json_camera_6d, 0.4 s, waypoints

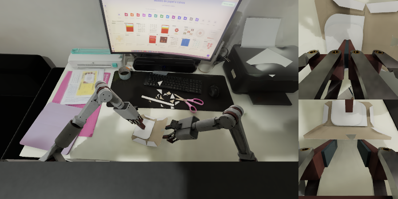R 77 161 695, -51 29 81, 32 -80 50, 41. L -35 142 745, 47 60 65, 82 -2 -57, 0. Base. Head 0 58. Camera 729, 0 -53 -85
{"right": {"position": [0.077, 0.161, 0.695], "rotation": [-0.794, -0.519, -0.318, 0.324, -0.803, 0.501], "gripper": 0.041}, "left": {"position": [-0.035, 0.142, 0.745], "rotation": [0.332, -0.799, 0.501, 0.819, -0.020, -0.573], "gripper": 0.000}, "base": [0.000, 0.000, 0.000], "head": [0.000, 1.013]}

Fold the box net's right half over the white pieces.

{"right": {"position": [0.031, 0.133, 0.683], "rotation": [-0.833, -0.494, -0.249, 0.328, -0.803, 0.498], "gripper": 0.040}, "left": {"position": [-0.035, 0.142, 0.745], "rotation": [0.332, -0.795, 0.508, 0.823, -0.020, -0.568], "gripper": 0.000}, "base": [0.000, 0.000, 0.000], "head": [0.000, 1.012]}
